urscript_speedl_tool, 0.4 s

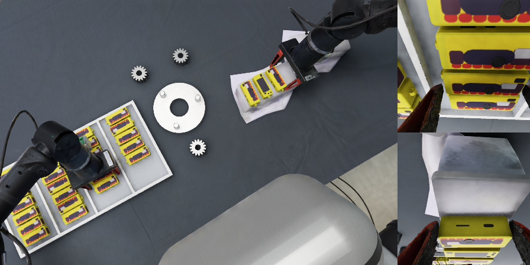R 201 835 291, -36 91 -21, 49 0 -87, 60. L -239 893 36, 15 95 -27, 87 0 49, 71. Camera 919, 0 98 18, 100 0 0

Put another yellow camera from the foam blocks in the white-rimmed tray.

speedl(in_tool([-0.009, 0.000, -0.023, 0.00, -0.01, 0.00]), a=5) # right
rq_move(118) # right
speedl(in_tool([-0.004, -0.002, -0.020, 0.00, 0.00, 0.00]), a=5) # left
rq_move(42) # left
